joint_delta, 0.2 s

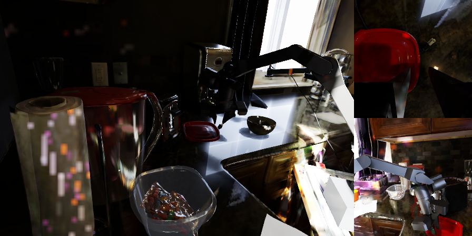R joints -17 128 106 -55 20 46, 448 -200 66, 11 -39 -91, -91 -40 6, 32. Camera 357 598 374, 31 -88 -36, -94 -35 5

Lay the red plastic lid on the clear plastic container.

R499501497505500498499
